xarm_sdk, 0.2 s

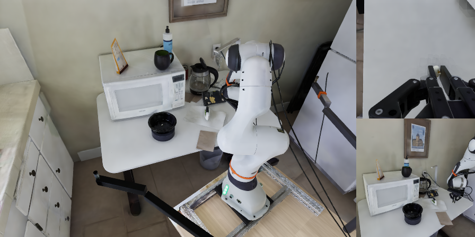R 361 -427 47, 0 0 -100, 99 -13 0, 14. Camera -293 542 1059, 60 -42 -68, -58 -82 0
arm.set_servo_cartesian([361.5, -427.1, 46.8, 179.7, 0.0, 82.3])
arm.set_gripper_position(138)

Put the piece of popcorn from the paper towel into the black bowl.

arm.set_servo_cartesian([362.2, -428.0, 49.9, 179.6, 0.1, 82.2])
